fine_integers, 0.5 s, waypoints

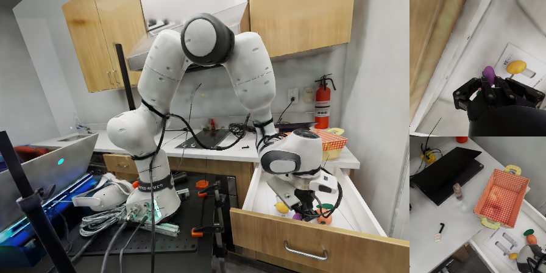R 517 -14 69, 2 10 -99, -23 97 9, 21. Camera 268 -541 573, -11 96 -27, 99 8 -13
51656,-1366,6924,-3549,30817,1473,2135

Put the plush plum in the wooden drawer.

51831,-1471,6420,-3551,30762,1453,3
